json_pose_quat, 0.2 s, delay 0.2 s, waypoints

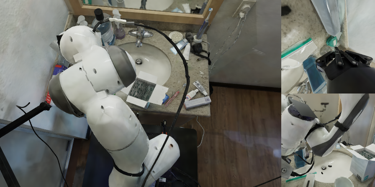R 632 431 94, 60 27 -75, 42 69 59, 0. Camera 43 26 909, 33 1 -94, 8 -100 1
{"arm": {"position": [0.632, 0.431, 0.094], "rotation": [0.256, 0.311, 0.882, 0.244], "gripper": 0.000}}

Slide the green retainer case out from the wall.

{"arm": {"position": [0.665, 0.452, 0.078], "rotation": [0.227, 0.370, 0.855, 0.283]}}
